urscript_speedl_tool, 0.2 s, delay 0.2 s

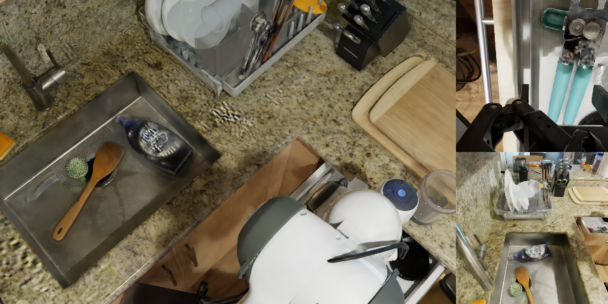R 324 1195 323, 0 100 -1, 73 1 69, 70. Camera 1319, 0 90 44, 100 0 0

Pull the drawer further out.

speedl(in_tool([0.001, -0.067, 0.000, 0.00, 0.00, 0.00]), a=5)
rq_move(54)
